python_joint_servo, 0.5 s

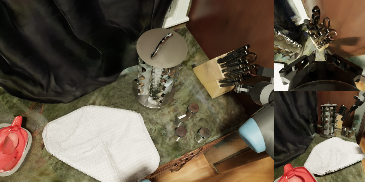R joints -235 -87 103 -126 -58 -43, 540 -316 248, 60 6 -79, -7 -99 -13, 30. Camera 171 69 939, 46 0 -89, 0 -100 0
arm.servo_j([-4.110, -1.518, 1.794, -2.204, -1.009, -0.748])
arm.gripper.move(0.030)

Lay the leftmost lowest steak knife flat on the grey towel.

arm.servo_j([-4.152, -1.514, 1.931, -2.462, -0.869, -0.713])
